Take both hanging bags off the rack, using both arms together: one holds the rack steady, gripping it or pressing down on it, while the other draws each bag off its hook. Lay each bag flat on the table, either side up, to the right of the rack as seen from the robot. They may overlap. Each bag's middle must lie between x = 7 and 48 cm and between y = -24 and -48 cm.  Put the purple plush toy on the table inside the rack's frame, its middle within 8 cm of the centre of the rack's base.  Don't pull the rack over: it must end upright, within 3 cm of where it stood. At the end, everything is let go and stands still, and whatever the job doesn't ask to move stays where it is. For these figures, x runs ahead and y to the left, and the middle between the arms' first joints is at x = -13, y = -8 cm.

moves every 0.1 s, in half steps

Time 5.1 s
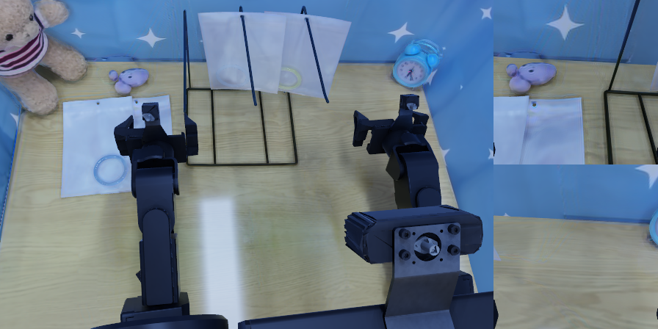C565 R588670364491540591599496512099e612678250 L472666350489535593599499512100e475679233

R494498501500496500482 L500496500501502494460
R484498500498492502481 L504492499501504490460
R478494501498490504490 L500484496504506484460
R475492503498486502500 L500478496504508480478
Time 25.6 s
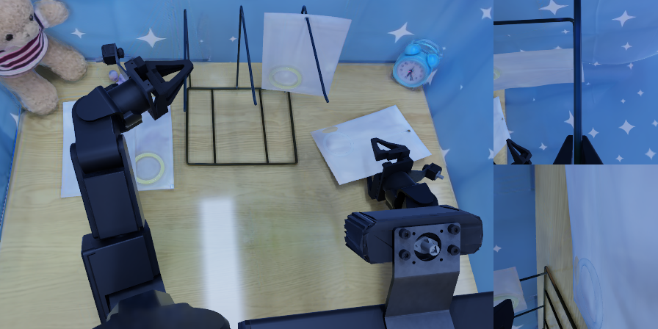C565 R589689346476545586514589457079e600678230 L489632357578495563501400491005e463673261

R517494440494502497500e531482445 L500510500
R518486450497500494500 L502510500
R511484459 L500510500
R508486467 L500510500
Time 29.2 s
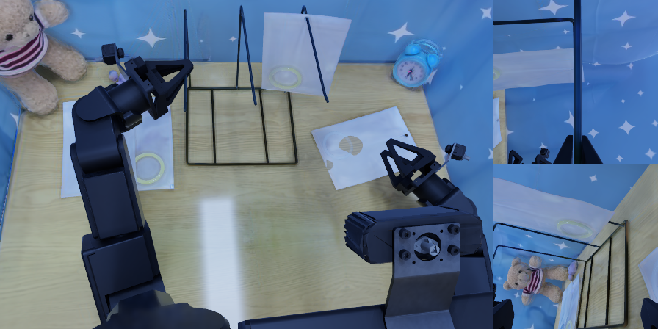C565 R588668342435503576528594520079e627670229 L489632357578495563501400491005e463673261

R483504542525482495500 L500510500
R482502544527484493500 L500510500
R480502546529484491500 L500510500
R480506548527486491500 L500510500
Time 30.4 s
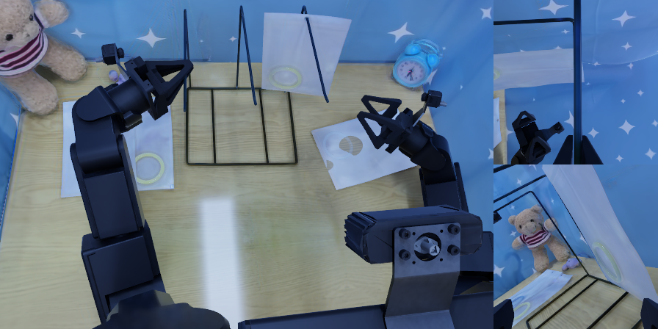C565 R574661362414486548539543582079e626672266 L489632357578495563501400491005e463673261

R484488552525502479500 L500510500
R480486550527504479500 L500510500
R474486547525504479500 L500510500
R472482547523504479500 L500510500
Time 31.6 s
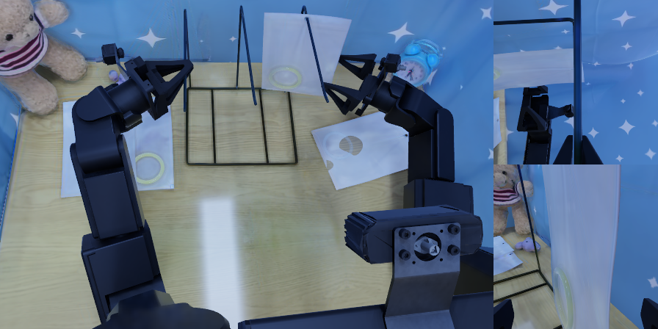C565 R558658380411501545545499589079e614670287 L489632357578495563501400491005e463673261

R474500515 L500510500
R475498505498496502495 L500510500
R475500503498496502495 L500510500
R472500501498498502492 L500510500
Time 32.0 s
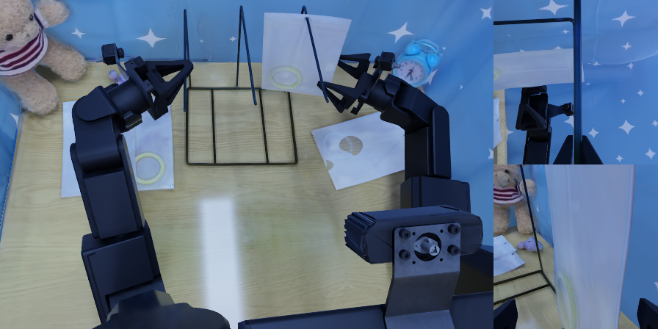C565 R556658380410501544544499590073e613670289 L489632357578495563501400491005e463673261

R472498501498498502492 L500510500
R470498496500496502492 L500510500
R476496497500496502493 L500510500
R482496500500498502495 L500510500
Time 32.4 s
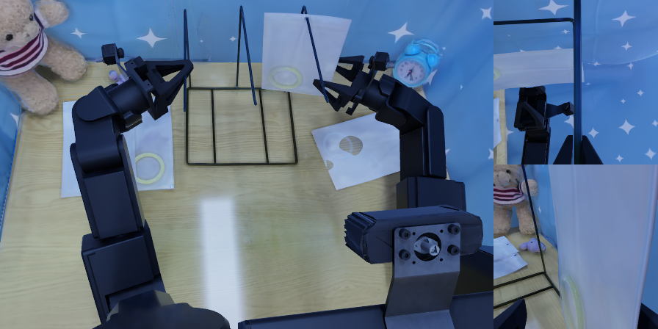C565 R553659380410501544544500590062e611670289 L489632357578495563501400491005e463673261

R486494500 L500510500
R486494500 L500510500
R486494500 L500508500
R486494500 L500510500
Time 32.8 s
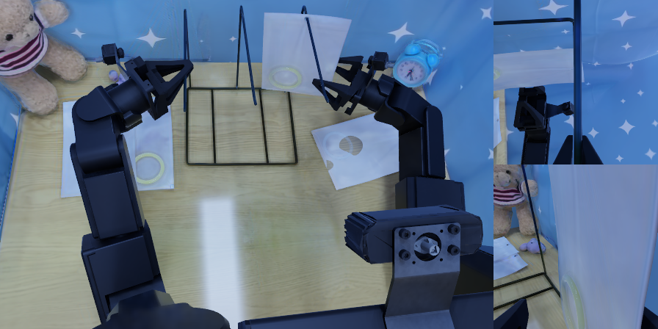C565 R553659380410501544544500590061e611670289 L489632357578495563501400491005e463673261

R490496501 L500510500
R496498501 L500510500
L500510500
L500510500
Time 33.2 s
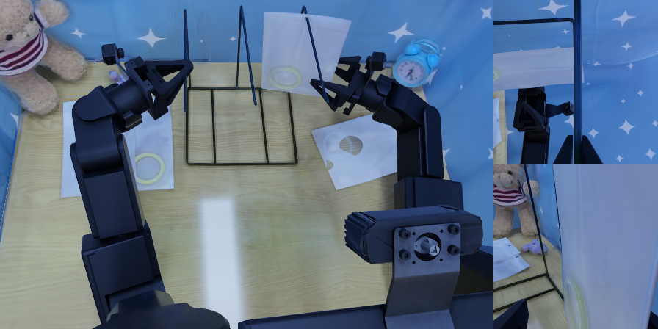C565 R552659379410501543543501590061e610670289 L489632357578495563501400491005e463673261

L500510500
L500510500
L500510500
L500510500
L500510500
L500510500
L500510500
R500500500500500500495 L500510500
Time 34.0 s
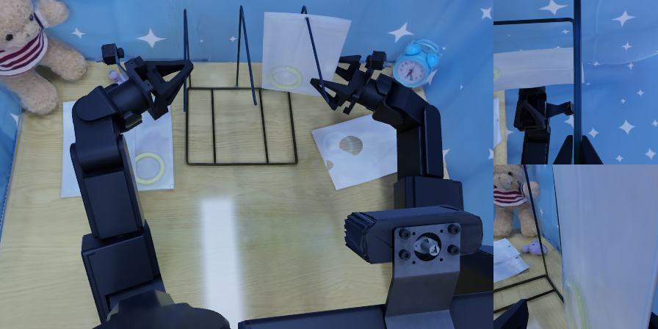C565 R552658380410501543543500590059e610670289 L489632357578495563501400491005e463673261

R500500500500500500495 L500510500
R500500500500500500492 L500510500
R500500500500500500492 L500510500
R500500500500500500492 L500510500
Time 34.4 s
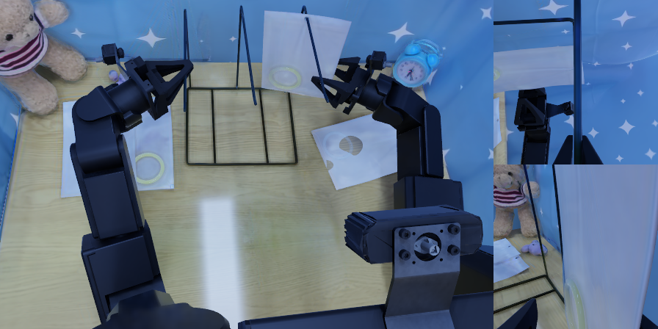C565 R552658380410501543543500590048e610670289 L489632357578495563501400491005e463673261

R500500500500500500492 L500510500
R500500500500500500492 L500510500
R500500500500500500492 L500510500
R500500500500500500492 L500510500
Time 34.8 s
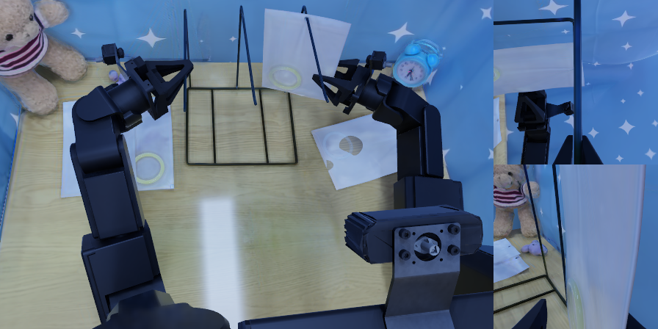C565 R552658380410501543543500590035e610670289 L489632357578495563501400491005e463673261

R500500500500500500492 L500510500
R500500500500500500492 L500510500
R500500500500500500492 L500510500
R500500500500500500492 L500510500
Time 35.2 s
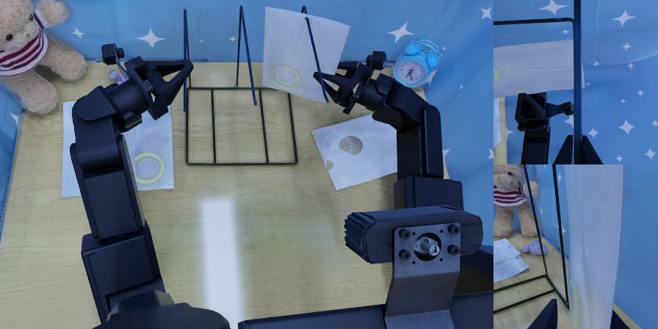C565 R552658380410501543543500590023e610670289 L489632357578495563501400491005e463673261

R500500500500500500492 L500510500
R500500500500500500492 L500510500
R500500500500500500492 L500510500
R500500500500500500494 L500510500
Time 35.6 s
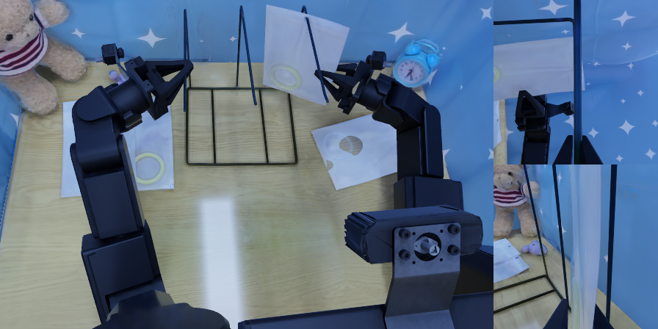C565 R552658380410501543543500590010e610670289 L489632357578495563501400491005e463673261

R500500498500500500495 L500510500
R500500500500500500495 L500510500
R500502500500500500495 L500510500
L500510500
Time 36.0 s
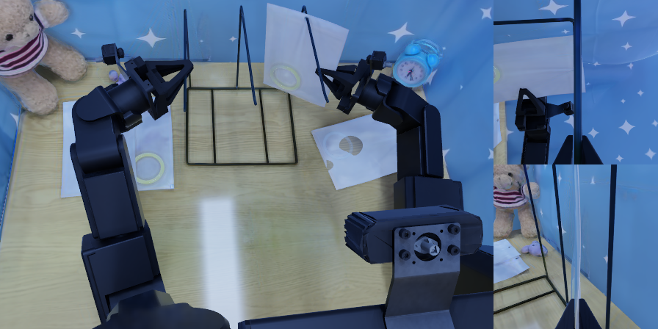C565 R552658380410500543543500590001e610670289 L489632357578495563501400491005e463673261

L500510500
L500510500
R502498484500498500506 L502510500
R506496470 L500510500
R508498449 L500510500
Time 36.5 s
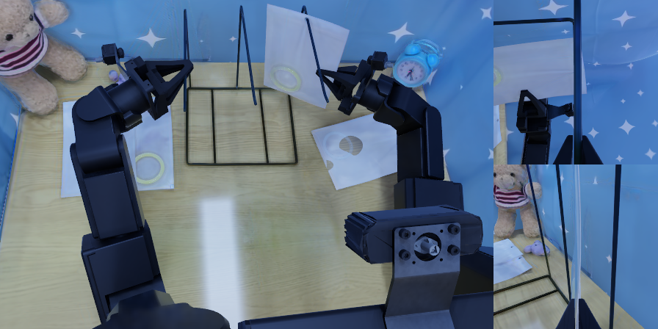C565 R552658377410501543543501590001e611671287 L489632357578495563501400491005e463673261

R511502429 L500510500
R513502423502498498500 L500510500
R515500425 L500510500
R513500425 L500510500
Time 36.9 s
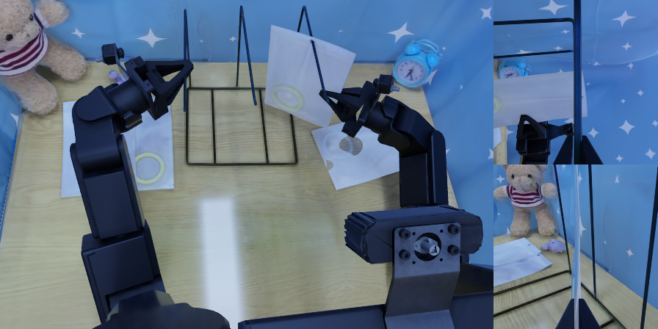C565 R553658364409500542542502591001e613675275 L489632357578495563501400491005e463673261

R513500423504496499500 L500510500
R513498423 L500510500
R515498423502498496500 L500510500
R516496419493498495500 L500510500
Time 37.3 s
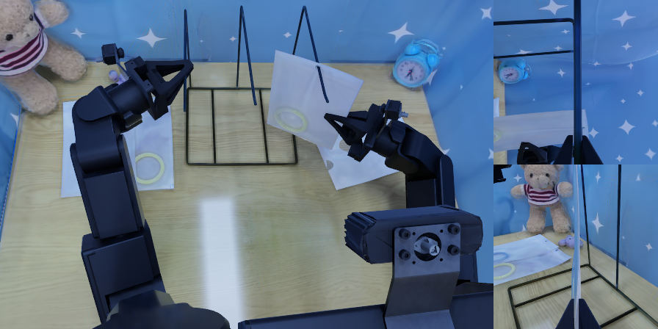C565 R555658351409500541541504591001e616676263 L489632357578495563501400491005e463673261

R514494417487498494500 L500510500
R511496431491498493500 L500510500
R508492438490498497500 L500510500
R507492440486498496500 L500510500
